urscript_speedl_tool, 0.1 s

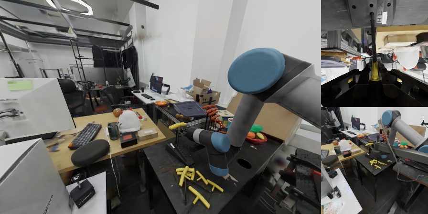R 134 393 580, -45 35 82, -89 -7 -46, 12. Camera 568, 0 36 93, 100 -1 0

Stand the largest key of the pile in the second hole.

speedl(in_tool([0.053, -0.003, 0.020, 0.00, 0.00, 0.00]), a=5)
rq_move(255)
